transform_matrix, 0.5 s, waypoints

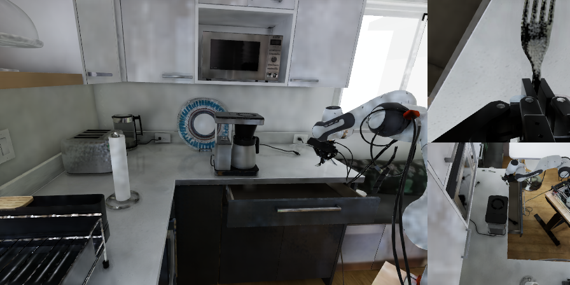R 571 -588 266, 11 -28 -95, 99 0 12, 7. Camera 62 627 716, 76 -58 -30, -60 -80 3
matrix: 0.035 0.993 0.115 0.571 0.961 -0.002 -0.275 -0.588 -0.273 0.120 -0.954 0.266; gripper: 0.007

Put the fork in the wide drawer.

matrix: 0.146 0.971 0.191 0.489 0.966 -0.098 -0.240 -0.476 -0.214 0.220 -0.952 0.253; gripper: 0.000
